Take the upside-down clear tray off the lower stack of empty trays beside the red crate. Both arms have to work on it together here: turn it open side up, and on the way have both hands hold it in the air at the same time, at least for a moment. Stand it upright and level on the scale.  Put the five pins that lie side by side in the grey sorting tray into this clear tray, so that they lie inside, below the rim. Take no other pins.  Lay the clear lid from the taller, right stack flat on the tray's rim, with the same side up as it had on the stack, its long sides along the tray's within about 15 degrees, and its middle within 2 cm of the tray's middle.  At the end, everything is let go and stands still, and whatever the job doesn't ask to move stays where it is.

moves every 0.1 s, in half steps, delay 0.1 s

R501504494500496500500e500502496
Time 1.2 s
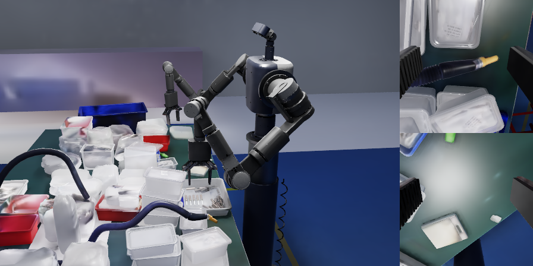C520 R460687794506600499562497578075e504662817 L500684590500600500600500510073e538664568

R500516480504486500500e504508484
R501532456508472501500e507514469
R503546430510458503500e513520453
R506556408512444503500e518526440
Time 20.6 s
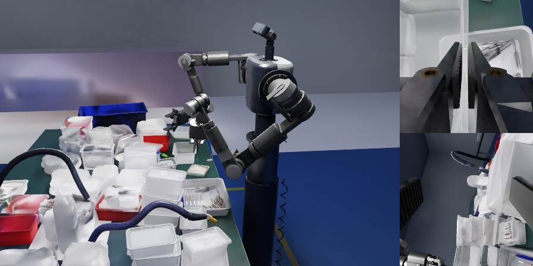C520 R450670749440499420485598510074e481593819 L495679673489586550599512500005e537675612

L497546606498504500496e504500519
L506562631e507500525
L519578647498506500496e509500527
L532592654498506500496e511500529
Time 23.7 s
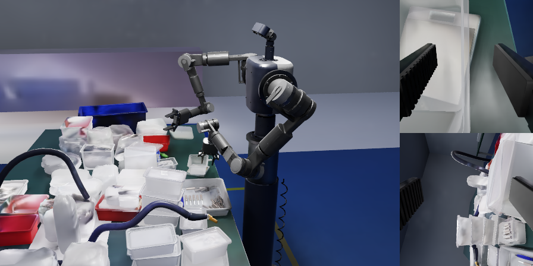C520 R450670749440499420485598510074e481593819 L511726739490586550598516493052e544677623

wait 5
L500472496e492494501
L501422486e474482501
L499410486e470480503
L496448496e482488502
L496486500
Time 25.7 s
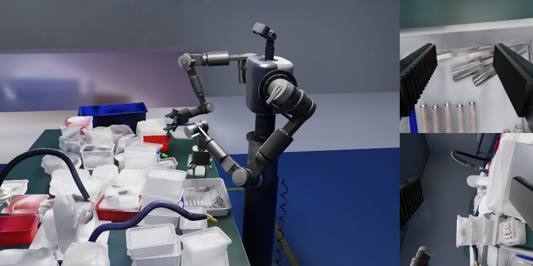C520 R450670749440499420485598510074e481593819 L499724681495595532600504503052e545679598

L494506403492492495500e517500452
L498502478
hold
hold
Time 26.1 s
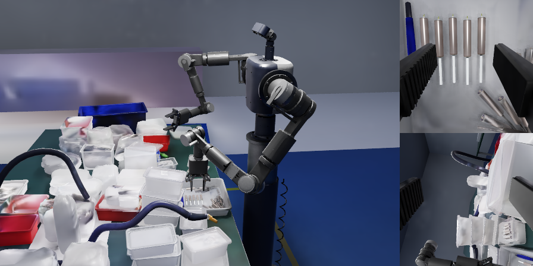C520 R450670749440499420485598510074e481593819 L497726660498597525600500508052e549679587

hold
L501528508e510506503
L504580523e531518509
L512594521e537522512
L515552512e521512506
L508514503
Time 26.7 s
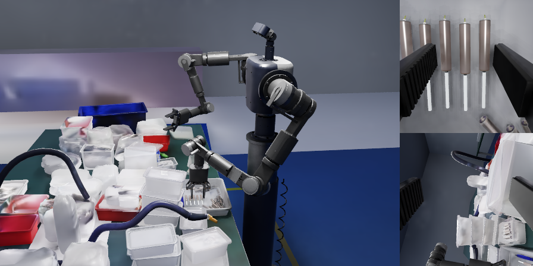C520 R450670749440499420485598510074e481593819 L498739664497597526600501508053e553682588

hold
hold
hold
L502502500500498500460
L502502500500498500460
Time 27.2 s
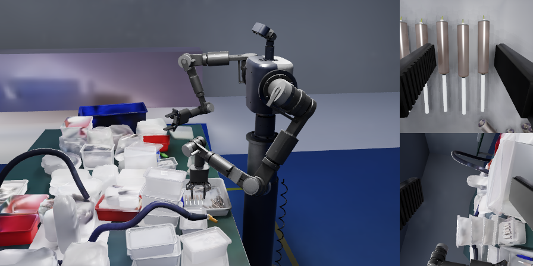C520 R450670749440499420485598510074e481593819 L498739664497597526600501508050e554682588

L502502500500500498460
L500500500500500500472
L500500500500500500472
L500500500500500500472
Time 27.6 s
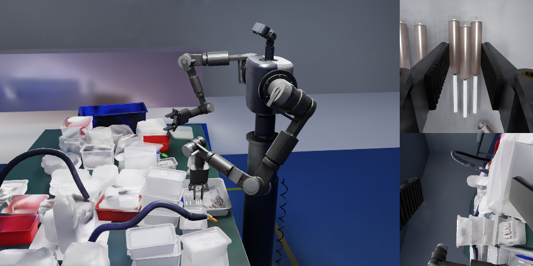C520 R450670749440499420485598510074e481593819 L498739664497596526600501509029e554682588

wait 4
L497462510e481492510
L495396524e445478526
L493380529e439472530
L490432519e464482518
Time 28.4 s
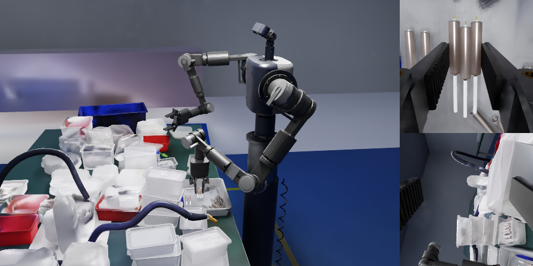C520 R450670749440499420485598510074e481593819 L499728666498597525600499509029e549680590

L495482506
hold
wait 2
L498496522502502500490e489494509
L494488580508508499490e463480528
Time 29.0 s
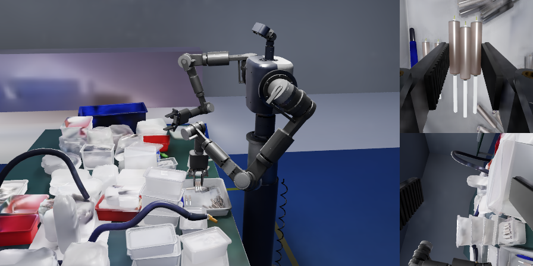C520 R450670749440499420485598510074e481593819 L498722668497597526600500508029e544677593

L495478646514516499490e434460553
L500470691516520500490e414440575
L510468708514520499490e406422593
L515470701510516501490e409408601
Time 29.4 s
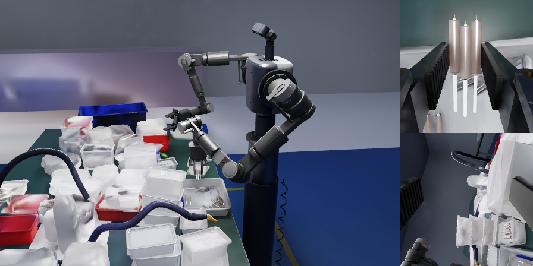C520 R450670749440499420485598510074e481593819 L499718700502593536600498498029e532669604

L512478676506510503490e421402600
L503488641502504504490e440408590
L495496600e460424572
L494498558e477452546
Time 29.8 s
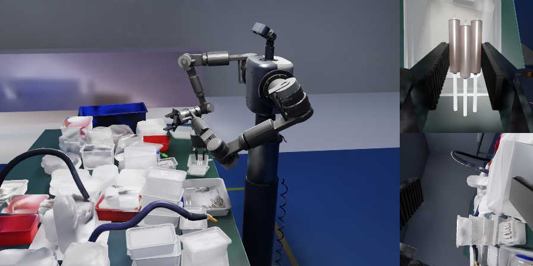C520 R450670749440499420485598510074e481593819 L501715734504591541600499493029e518652621

L496498522e492480517
L500498504
hold
hold
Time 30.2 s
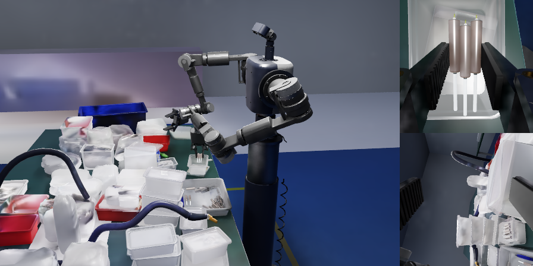C520 R450670749440499420485598510074e481593819 L500715739503592540600500493029e516648627

hold
L499534508e510512503
L498600516e527534515
L504616515e531540515
L510566503e517522508
L506516501
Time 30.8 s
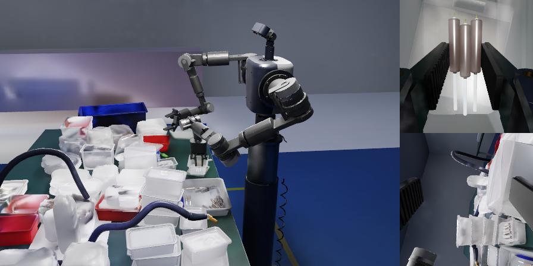C520 R450670749440499420485598510074e481593819 L500731741503592540600500493029e520652629

hold
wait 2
L500500500502498500520
L500500500502498500520
L500500500500500500519
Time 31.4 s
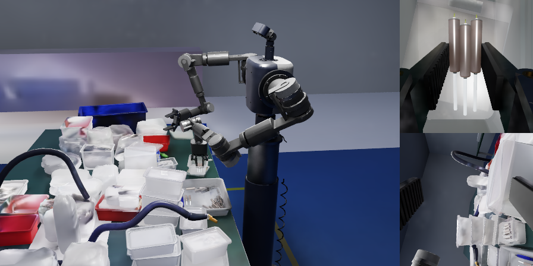C520 R450670749440499420485598510074e481593819 L500732741503591540600500493035e520652629

L500500500500500500508
hold
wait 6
L498466496e489486493
L498402482e466460476
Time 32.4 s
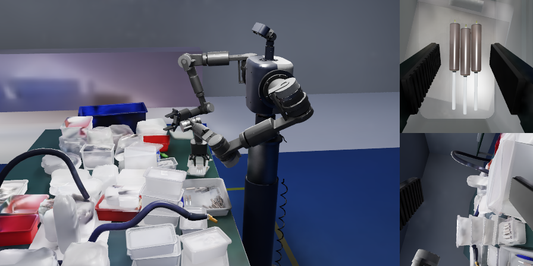C520 R450670749440499420485598510074e481593819 L501731741503591540600500493046e520652628

L495386475e463452472
L491438487e480472484
L494484495
hold
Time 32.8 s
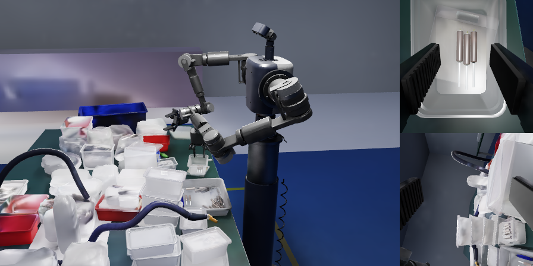C520 R450670749440499420485598510074e481593819 L500715738502591541600500493046e515646625

hold
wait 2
L497500490e503508494
L491502457e513530469
L479506409e529560437
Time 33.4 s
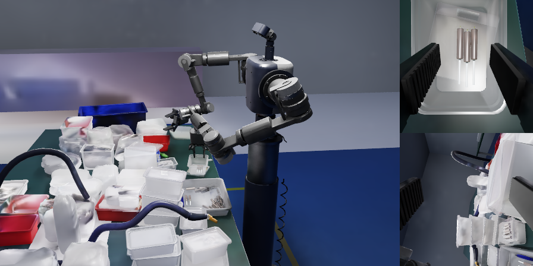C520 R450670749440499420485598510074e481593819 L499715736503591541600500493046e516648622

L466514362498498498500e548584409
L459526317496492498500e570594393
L461538283492484499500e589596385
L469548259486480499500e600586388
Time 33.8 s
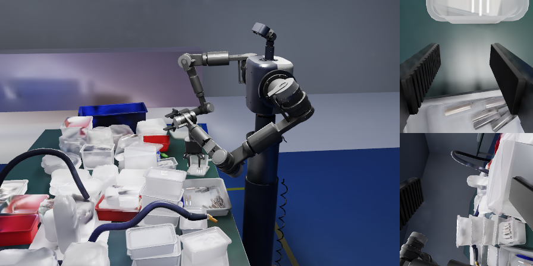C520 R450670749440499420485598510074e481593819 L492718704501593537600501495046e526663605

L487548263484478498500e599568402
L503540301484480498500e585548422
L510528372488488497500e555528454
L505512450496496498500e522510482
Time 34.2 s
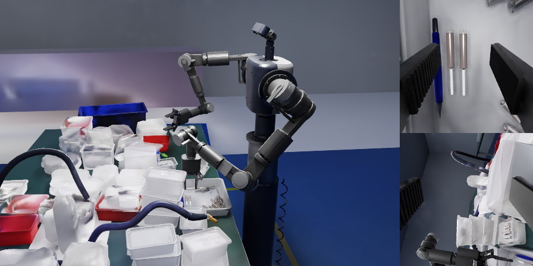C520 R450670749440499420485598510074e481593819 L489726661498596526600500508046e543676587

L501502490
hold
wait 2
L501524492e513506493
L500568478e534516483
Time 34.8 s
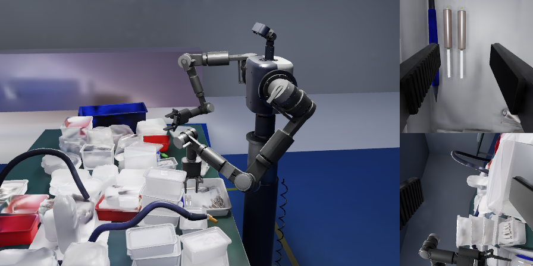C520 R450670749440499420485598510074e481593819 L490727657498597525600500509046e545677586

L505582470e540518480
L508546481e523510488
L505512492
hold
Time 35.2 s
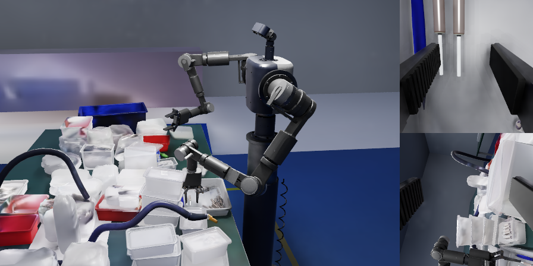C520 R450670749440499420485598510074e481593819 L490739654498597526600499509046e551679583

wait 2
L494502517e493500513
L483506546e478498536
L482504554e475496542
L490500533e488498523
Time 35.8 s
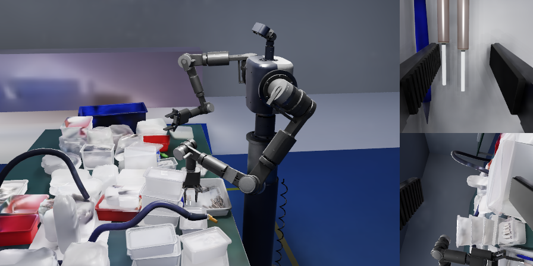C520 R450670749440499420485598510074e481593819 L488740658498597526600499509046e549679586

L499500512
hold
hold
hold
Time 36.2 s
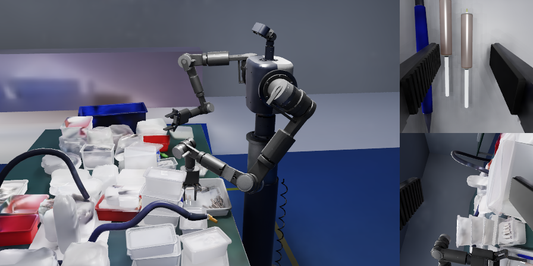C520 R450670749440499420485598510074e481593819 L488740661498597526600500508046e548679589

L499500506e498500504
L498500520e495500514
L497498524e492500517
L498498516e495500510
L499500506
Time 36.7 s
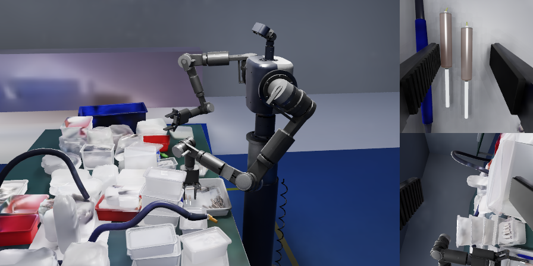C520 R450670749440499420485598510074e481593819 L487740664498597526600499509046e547679591

hold
hold
hold
L500500500500500500460
L500500500500500500460
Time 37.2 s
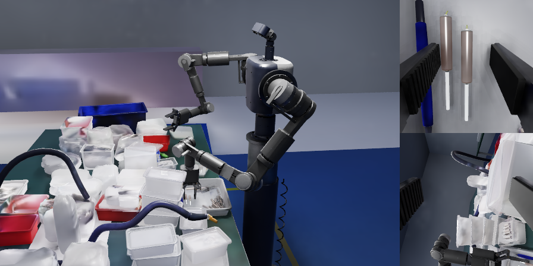C520 R450670749440499420485598510074e481593819 L487740665498597526600500508041e546679591

L500500500500500500464
L500496498500500500482
L502496498500500500482
L500498498500500500482
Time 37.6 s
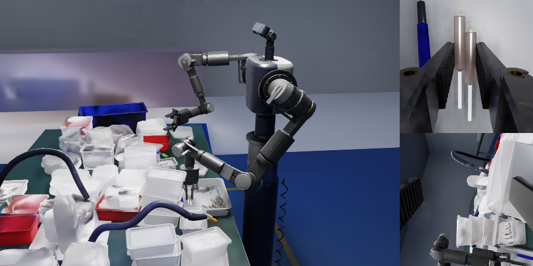C520 R450670749440499420485598510074e481593819 L487739665498597526600500509019e546679591

L500500500
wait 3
L497464510e485492506
L495400526e456474519
L493384529e447470523
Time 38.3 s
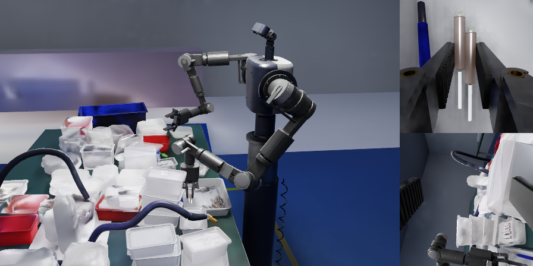C520 R450670749440499420485598510074e481593819 L488734665499597525600499509019e544678592

L490434517e470482513
L493482505
hold
hold
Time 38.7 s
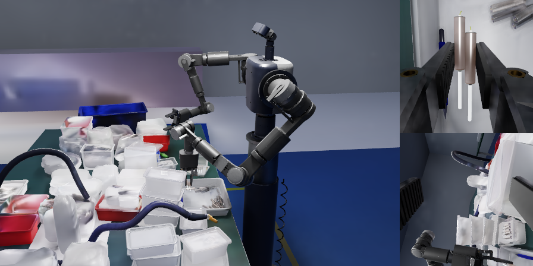C520 R450670749440499420485598510074e481593819 L486722668497597526600500509019e538674595

hold
L500498522502502500490e493496507
L500488580508508501490e473482523
L504478649514516501490e447462547
L514470695518520502490e429442567
L524468710516520502490e423426582
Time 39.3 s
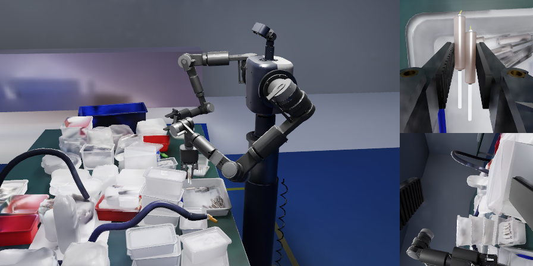C520 R450670749440499420485598510074e481593819 L488719690500594534600499502019e531668601

L531472700512516499490e426414591
L530480676508510501490e436410590
L519490639506504503490e453418580
L508498599e469434563
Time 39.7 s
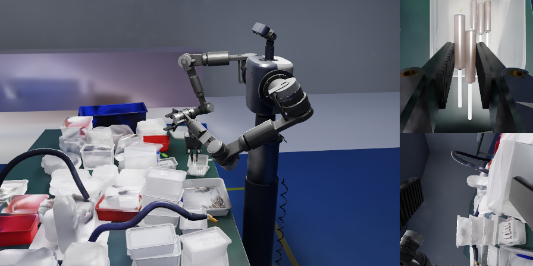C520 R450670749440499420485598510074e481593819 L494715730504590543600499493019e518653618

L500500556e482458540
L498498522e492482515
L500498504
hold
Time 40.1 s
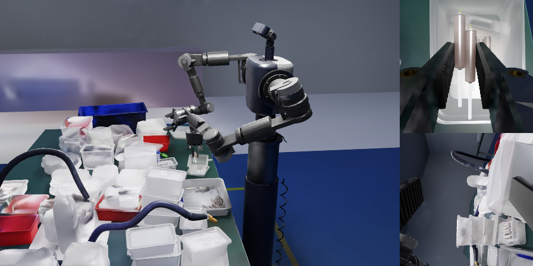C520 R450670749440499420485598510074e481593819 L494715740503590543600500493019e515645626

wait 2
L499536506502498500490e510514503
L500600516e527536515
L505618511e532540523
L508566503e519522514
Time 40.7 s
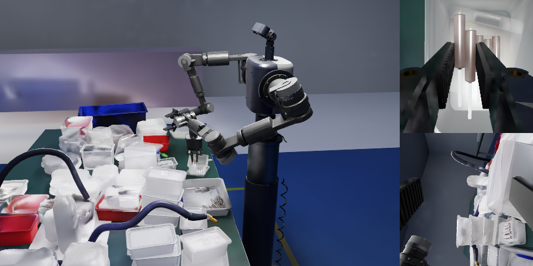C520 R450670749440499420485598510074e481593819 L493726742502590544600501493019e517648627

L506516501
hold
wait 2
L500500500500500500514
L500500500500500500513
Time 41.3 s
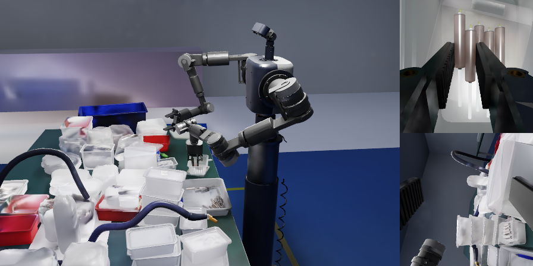C520 R450670749440499420485598510074e481593819 L494731742503590544600500494019e519651628

L500500500500500500512
L500500500500500500505
hold
hold
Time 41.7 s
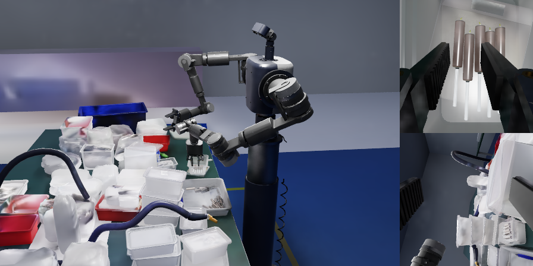C520 R450670749440499420485598510074e481593819 L494731742503590544600500494029e518650628

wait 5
L499466494e489486493
L498402482e469460475
L494388477e463452468
L489438487e480472482
L495484493
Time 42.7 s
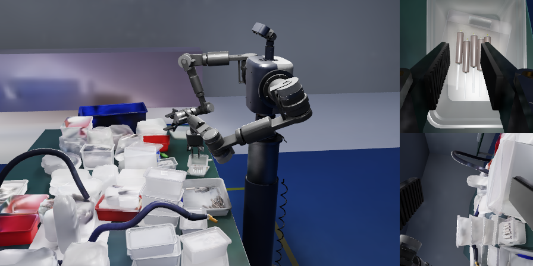C520 R450670749440499420485598510074e481593819 L494715740503590544600500493029e514645625

hold
hold
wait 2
L505496494e502502498
L516484480500504498500e507516487
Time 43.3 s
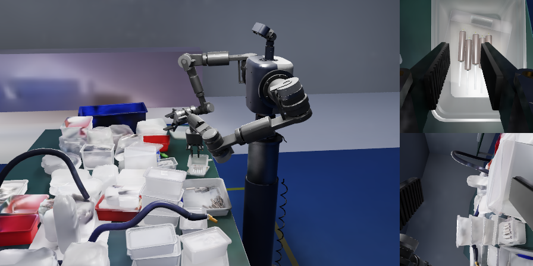C520 R450670749440499420485598510074e481593819 L494714739503590544600500493029e514645623

L527470459500508496500e515536471
L529458433501506494500e527554457
L522450408e536566443
L506450382502498498500e547572435
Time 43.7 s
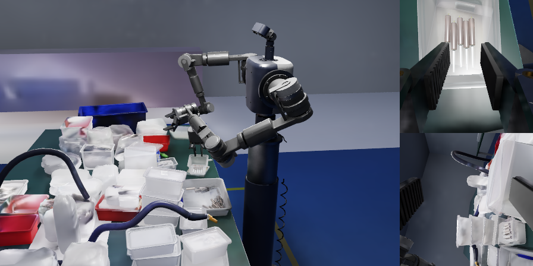C520 R450670749440499420485598510074e481593819 L499708727507590543599498489029e517652617

L493458358500492502500e556576431
L486468344498484504500e561572434
L487480340496480504500e565564440
L490490350494480501500e559554452
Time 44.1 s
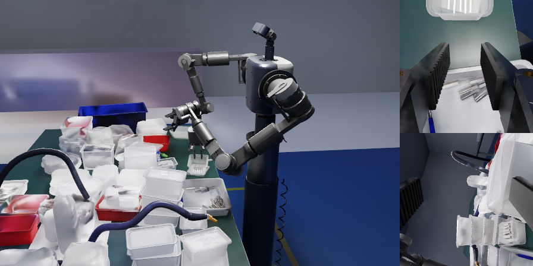C520 R450670749440499420485598510074e481593819 L498700702503591541600499494029e526665606

L495496377494482499500e548540465
L500500426496488500500e531524477
L501500472e513510489
L501500494
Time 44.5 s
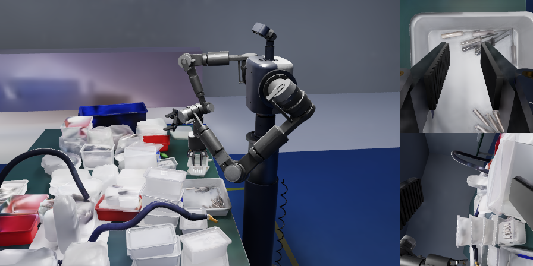C520 R450670749440499420485598510074e481593819 L497699676498593537600499506029e536673598

hold
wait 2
R499500492498502502500e499510494
R491504467492510503500e495534473
R489514436486518503500e491562449
